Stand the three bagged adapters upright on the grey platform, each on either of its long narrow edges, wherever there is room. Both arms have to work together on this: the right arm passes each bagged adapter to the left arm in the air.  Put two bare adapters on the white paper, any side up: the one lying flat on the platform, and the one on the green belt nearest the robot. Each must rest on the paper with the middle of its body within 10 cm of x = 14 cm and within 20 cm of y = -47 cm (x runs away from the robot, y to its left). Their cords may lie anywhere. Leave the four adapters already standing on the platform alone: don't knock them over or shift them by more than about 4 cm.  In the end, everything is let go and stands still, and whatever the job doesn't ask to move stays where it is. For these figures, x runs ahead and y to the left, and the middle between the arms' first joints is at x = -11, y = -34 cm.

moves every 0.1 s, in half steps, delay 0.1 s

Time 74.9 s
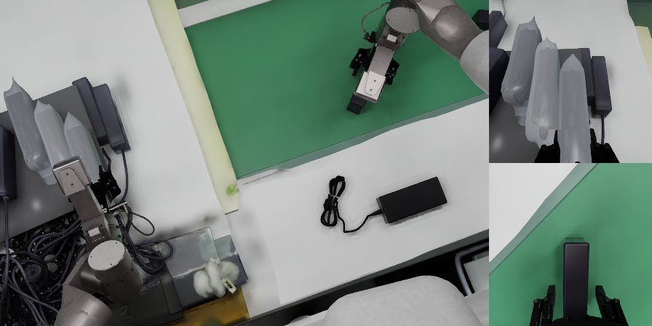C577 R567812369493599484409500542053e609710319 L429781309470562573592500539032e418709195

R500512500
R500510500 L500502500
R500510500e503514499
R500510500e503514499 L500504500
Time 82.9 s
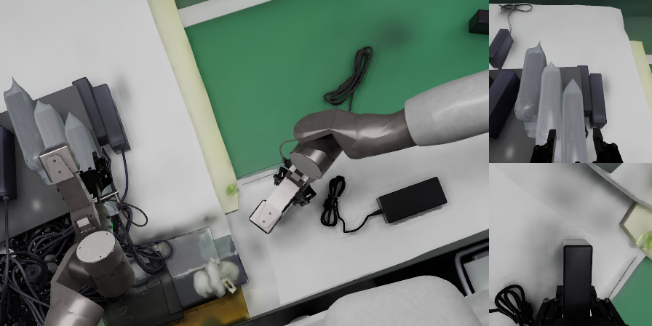C577 R524816305489598486423500564032e596702320 L428767312469561573592500539048e419708192

hold
R500500500500500500525
R500500500500500500525
R500500500500500500522
R500500500500500500505
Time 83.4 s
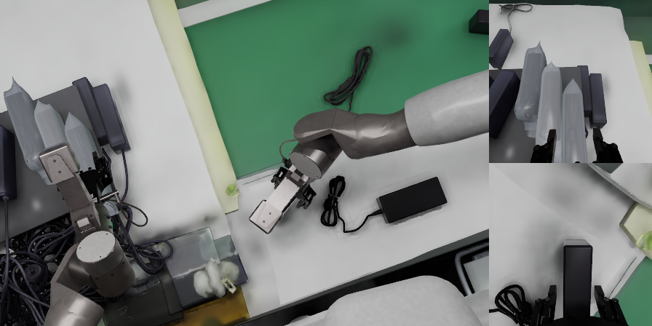C577 R524816305489598486423500564055e596702320 L428767312469561573592500539048e419708192

hold
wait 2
R500474500
R500450500
R498418506
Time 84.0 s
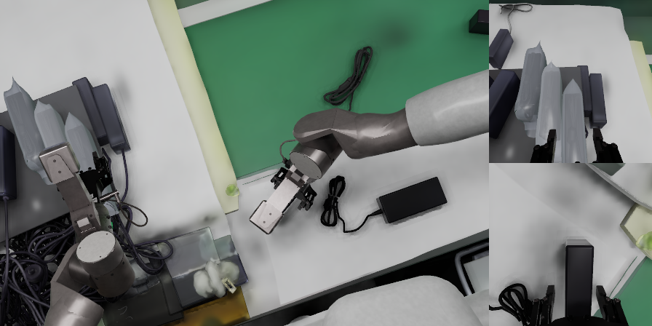C577 R524811304490598486423501564055e597698319 L428767312469561573592500539048e419708192

R500400506
R497390507
R496388505
R496432505
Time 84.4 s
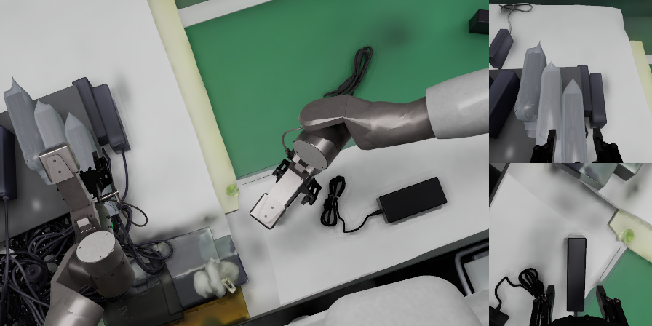C577 R524792304490598485423502564055e601689317 L428767312469561573592500539048e419708192

R497474507
hold
hold
hold
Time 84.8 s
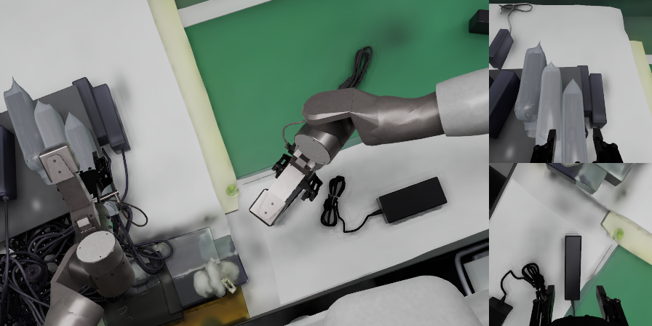C577 R524788305489598486423500564055e603686316 L428767312469561573592500539048e419708192

hold
hold
hold
hold
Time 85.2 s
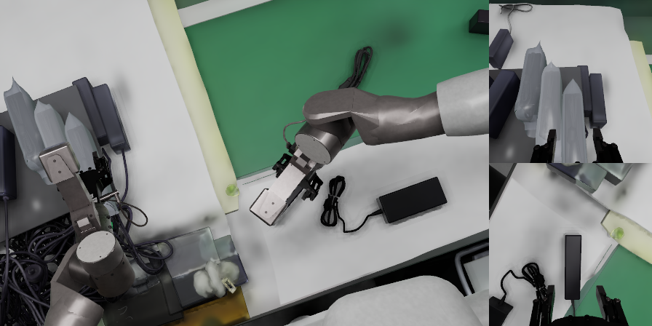C577 R524788305489598486423500564055e603686316 L428767312469561573592500539048e419708192

hold
hold
hold
hold
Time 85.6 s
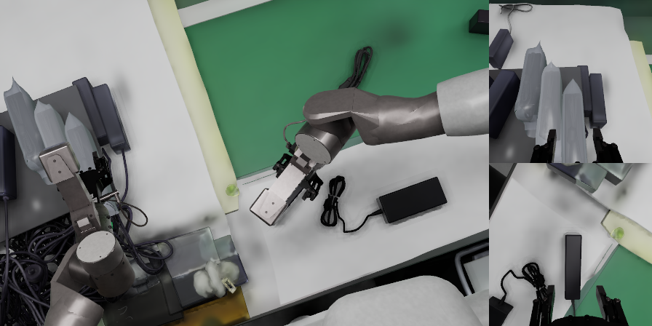C577 R524788305489598486423500564055e603685316 L428767312469561573592500539048e419708192

hold
hold
hold
